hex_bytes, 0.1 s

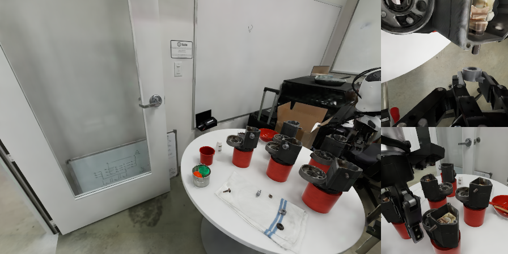R 767 380 565, 38 92 11, 75 -38 54, 22. Camera 607, 1 46 89, 100 -2 0

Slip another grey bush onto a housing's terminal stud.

800800800800800800FEA
